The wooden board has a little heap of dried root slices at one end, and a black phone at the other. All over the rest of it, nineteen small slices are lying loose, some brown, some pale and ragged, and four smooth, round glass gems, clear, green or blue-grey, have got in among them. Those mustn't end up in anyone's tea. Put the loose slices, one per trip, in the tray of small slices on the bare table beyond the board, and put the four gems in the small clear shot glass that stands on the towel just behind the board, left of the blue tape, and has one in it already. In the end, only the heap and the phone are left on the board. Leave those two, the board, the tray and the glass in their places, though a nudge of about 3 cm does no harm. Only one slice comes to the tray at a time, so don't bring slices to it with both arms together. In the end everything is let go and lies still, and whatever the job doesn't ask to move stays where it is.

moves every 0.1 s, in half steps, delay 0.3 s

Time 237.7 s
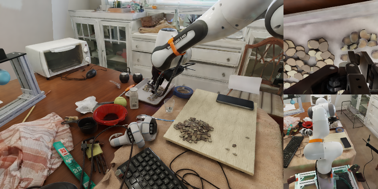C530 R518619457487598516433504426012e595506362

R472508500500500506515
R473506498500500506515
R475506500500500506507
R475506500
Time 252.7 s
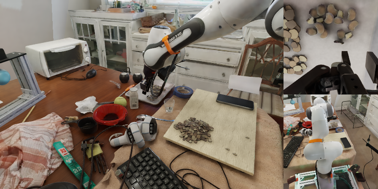C530 R506613449483597515449504414027e593505359

R593476395497510491500
R595484397499510493500
R592486399500510494500
R590486401500508494500
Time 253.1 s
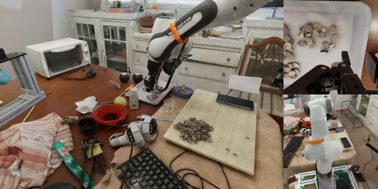C530 R512605438485598511448502415027e597492353

R587484403501508496500
R586484405503508497500
R586484405503508497500
R585484403503508497500
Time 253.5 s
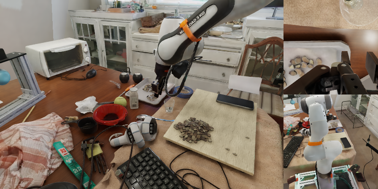C530 R521605425489599508446501416027e602483347

R585484403503508497500
R583482405503508497500
R580482405501508499500
R580482405501508499500
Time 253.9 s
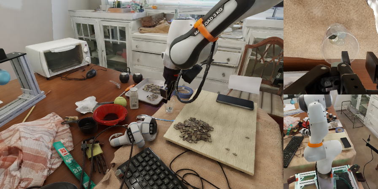C530 R530606413492599507444501417027e607475341

R579484406503508500500
R579484406503508500500
R576484406501508501500
R576484406501508501500
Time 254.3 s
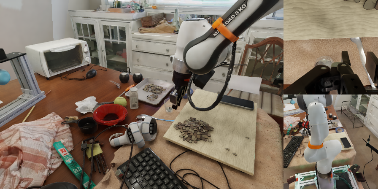C530 R539605400495600505442501419027e614469336

R573484406501508501500
R573484406500508503500
R572484405500508503500
R572484405500508503500
